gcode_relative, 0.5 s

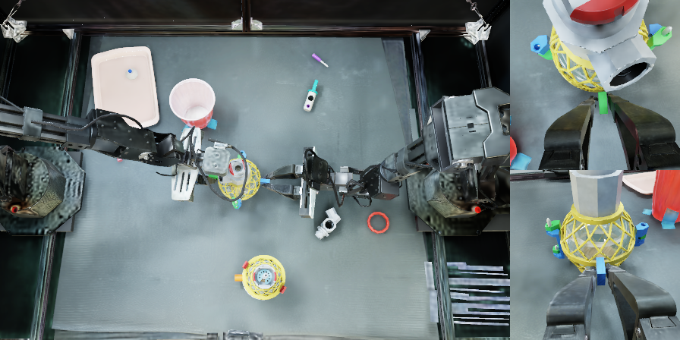R 14 -49 47, 9 96 -25, 100 -10 0, 8. L 27 74 47, -4 -50 -87, -99 12 -3, 7. Camera -207 -15 934, 27 -1 -96, 0 -100 1

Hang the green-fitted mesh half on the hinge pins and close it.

T1 G91 G1 X0.0 Y0.0 Z0.0 A0.0 B0.0 C0.0 S0.0
T2 G91 G1 X-0.8 Y2.9 Z-0.2 A0.4 B-0.2 C-0.3 S19.6
